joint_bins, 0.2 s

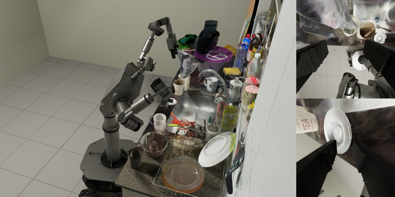R joints 86 76 -35 -103 116 26 109, 491 28 32, 8 64 -76, -10 -76 -64, 32. L joints 55 -53 -137 -84 -134 104 -47, 523 358 293, 25 -5 -97, -16 -99 1, 72. Base. Head -2 42. Camera 556 -1677 1236, -10 82 -56, 99 13 0

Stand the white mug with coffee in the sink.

130 126 127 124 127 127 129 113 128 128 128 128 128 128 128 254 128 128 128 128 128
